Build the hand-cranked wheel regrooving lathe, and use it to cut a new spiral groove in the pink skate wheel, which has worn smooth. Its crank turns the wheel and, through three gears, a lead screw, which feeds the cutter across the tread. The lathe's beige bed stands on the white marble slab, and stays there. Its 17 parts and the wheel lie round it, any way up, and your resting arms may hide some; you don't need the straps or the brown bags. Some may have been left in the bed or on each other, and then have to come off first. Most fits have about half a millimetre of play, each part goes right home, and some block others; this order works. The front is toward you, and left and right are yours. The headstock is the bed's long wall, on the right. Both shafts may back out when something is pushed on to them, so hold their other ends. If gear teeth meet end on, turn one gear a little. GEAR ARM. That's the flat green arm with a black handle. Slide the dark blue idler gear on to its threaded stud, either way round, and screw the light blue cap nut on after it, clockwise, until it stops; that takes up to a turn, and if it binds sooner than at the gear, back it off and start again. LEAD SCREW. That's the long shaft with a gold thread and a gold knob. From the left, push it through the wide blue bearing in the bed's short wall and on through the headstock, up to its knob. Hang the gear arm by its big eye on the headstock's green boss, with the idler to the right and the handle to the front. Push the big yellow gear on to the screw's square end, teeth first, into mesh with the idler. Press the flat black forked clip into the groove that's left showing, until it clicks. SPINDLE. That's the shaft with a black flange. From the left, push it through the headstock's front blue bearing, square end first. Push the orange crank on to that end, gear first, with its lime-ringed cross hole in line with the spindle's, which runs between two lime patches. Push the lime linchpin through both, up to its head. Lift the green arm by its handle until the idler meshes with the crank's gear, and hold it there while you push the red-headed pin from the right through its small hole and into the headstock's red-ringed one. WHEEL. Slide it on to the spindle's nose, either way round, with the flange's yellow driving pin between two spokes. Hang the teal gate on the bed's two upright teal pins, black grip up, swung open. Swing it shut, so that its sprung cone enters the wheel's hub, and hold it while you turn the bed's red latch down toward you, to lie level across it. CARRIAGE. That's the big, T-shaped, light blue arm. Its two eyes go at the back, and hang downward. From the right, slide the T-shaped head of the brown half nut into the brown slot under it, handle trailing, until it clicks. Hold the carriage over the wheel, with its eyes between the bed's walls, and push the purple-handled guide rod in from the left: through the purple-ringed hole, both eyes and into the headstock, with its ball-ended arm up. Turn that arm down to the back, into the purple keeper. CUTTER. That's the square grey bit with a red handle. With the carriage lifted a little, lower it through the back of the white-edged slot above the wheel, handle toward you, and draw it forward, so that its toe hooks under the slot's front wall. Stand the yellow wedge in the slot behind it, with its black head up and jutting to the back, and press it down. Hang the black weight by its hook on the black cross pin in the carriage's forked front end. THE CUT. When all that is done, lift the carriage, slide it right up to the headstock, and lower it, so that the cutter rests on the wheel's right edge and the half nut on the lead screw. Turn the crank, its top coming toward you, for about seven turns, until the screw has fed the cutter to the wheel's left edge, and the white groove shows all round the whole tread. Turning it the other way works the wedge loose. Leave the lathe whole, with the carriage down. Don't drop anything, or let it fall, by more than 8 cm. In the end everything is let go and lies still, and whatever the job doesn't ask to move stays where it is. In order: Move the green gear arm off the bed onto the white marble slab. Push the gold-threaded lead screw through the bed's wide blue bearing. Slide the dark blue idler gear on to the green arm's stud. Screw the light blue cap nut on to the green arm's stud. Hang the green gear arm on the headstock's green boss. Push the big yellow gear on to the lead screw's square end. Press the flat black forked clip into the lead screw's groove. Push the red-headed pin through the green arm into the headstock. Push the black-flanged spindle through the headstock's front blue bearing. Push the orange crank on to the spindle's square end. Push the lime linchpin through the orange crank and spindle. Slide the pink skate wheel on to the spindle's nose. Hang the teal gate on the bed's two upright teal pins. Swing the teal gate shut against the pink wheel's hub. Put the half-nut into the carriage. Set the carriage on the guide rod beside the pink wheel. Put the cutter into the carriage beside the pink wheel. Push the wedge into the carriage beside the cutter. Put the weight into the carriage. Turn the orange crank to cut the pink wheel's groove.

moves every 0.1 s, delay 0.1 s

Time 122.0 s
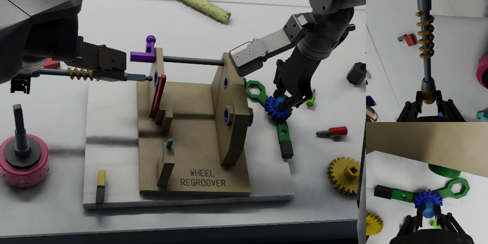C555 R582678389501600499470501596021e626579332 L469662377479585548506550414024e436582286

R501501498499533500490
R500501498499533500490
R500501499500534500490
R501501499500534500490
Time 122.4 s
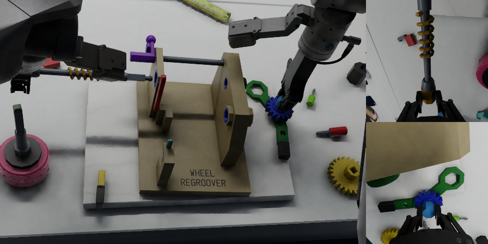C555 R582679389501600499519501598021e627582332 L469662377479585548506550414024e436582286

R498501500500529501490
R495501501501525502490e502506499
R497501501501514502490e500499500
R502501500
